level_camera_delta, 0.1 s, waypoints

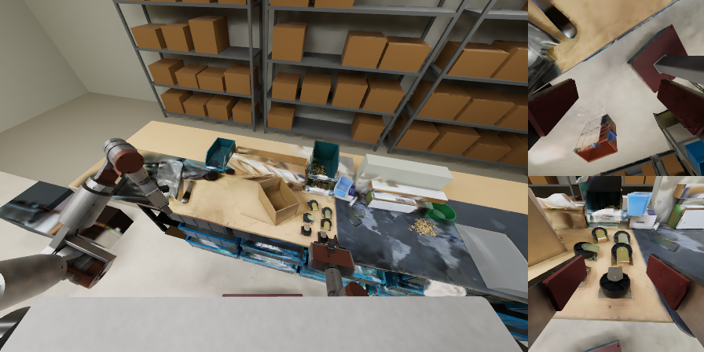R 279 755 321, 20 39 90, 98 0 -22, 64. L -410 631 400, 4 100 -1, 72 -4 -69, 84. Base. Camera 830, 0 74 67, 100 -1 0

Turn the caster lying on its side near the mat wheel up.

R502465499499500500499 L500500500500500500500 B500500500
